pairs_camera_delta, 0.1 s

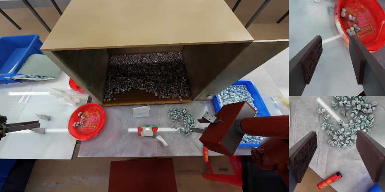R 225 125 432, -17 26 95, 71 -64 30, 46. L -504 131 471, 59 2 80, 80 13 -59, 32. Base. Camera 589, -2 -45 -89

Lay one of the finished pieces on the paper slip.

R: position x=+0 y=+0 z=+0 grip=+1 | L: position x=+28 y=+6 z=+2 rotation rx=-11.8 ry=-8.0 rz=-6.9 grip=-1 | base forward=+0 left=+0 turn_left=+0.0
